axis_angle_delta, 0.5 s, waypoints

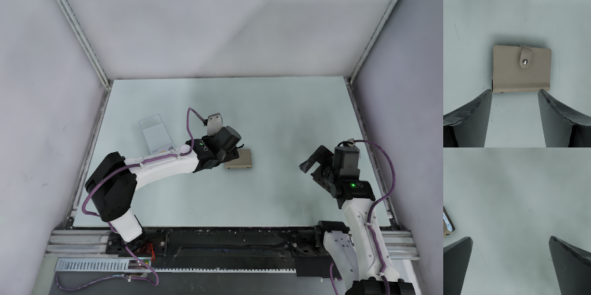R 218 -286 108, 68 2 -74, -45 -78 -44, 83. L 299 5 107, 69 -16 -70, 10 -95 31, 49. Camera -173 0 944, 51 3 -86, 1 -100 -2

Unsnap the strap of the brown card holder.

left position: 3.6 -4.2 -5.0; rotation: 0.99 0.06 -0.15 19.5; gripper: 3.8
